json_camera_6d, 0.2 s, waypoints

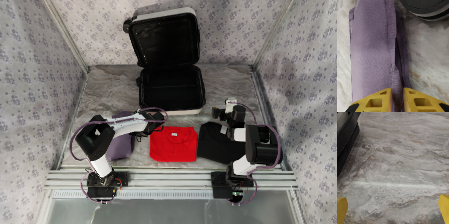R 313 -24 1040, -8 -53 84, 100 -7 5, 93. L -189 100 996, -50 12 86, 85 21 47, 9. Camera 963, -2 -50 -86
{"right": {"position": [0.313, -0.024, 1.040], "rotation": [-0.035, -0.843, -0.536, 0.996, -0.073, 0.050], "gripper": 0.093}, "left": {"position": [-0.189, 0.100, 0.996], "rotation": [0.127, -0.970, 0.208, 0.854, 0.213, 0.474], "gripper": 0.009}}

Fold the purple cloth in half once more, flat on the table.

{"right": {"position": [0.313, -0.024, 1.040], "rotation": [-0.035, -0.843, -0.537, 0.996, -0.074, 0.050], "gripper": 0.093}, "left": {"position": [-0.193, 0.099, 0.994], "rotation": [0.133, -0.969, 0.209, 0.848, 0.220, 0.483], "gripper": 0.000}}
